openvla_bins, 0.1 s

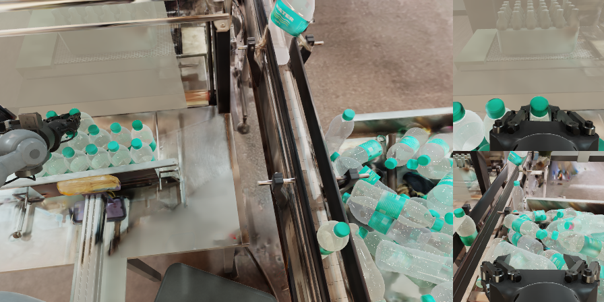R 534 279 505, -18 -40 90, 98 -18 11, 89. L -482 -115 954, -6 -43 90, 100 -6 3, 29. Camera 984, 0 -48 -87

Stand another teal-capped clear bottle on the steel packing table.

128 128 128 128 128 128 255 128 128 129 128 128 128 0
